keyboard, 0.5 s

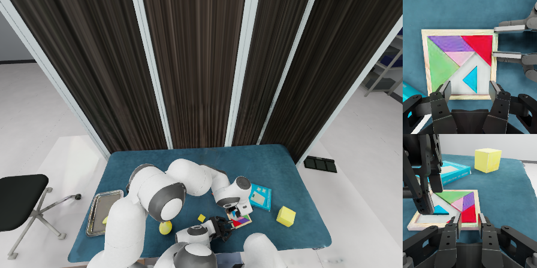R 161 1065 291, 87 37 31, 34 0 -94, 26. L 188 1047 371, 1 100 -1, -94 0 -35, 56. Camera 1090, -1 72 69, 100 1 0

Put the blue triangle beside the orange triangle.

R> x1 L> a1 f6 w1 x18
